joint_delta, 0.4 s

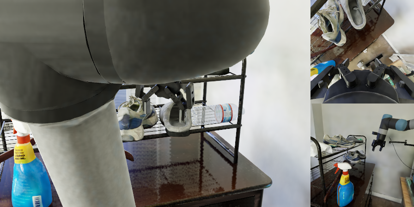R joints -206 -111 120 -111 -87 10, 409 -35 289, 20 -4 -98, -58 -81 -9, 85. Camera -365 162 588, 92 -21 -32, -22 -98 0

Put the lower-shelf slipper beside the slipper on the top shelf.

R465603557178554389500
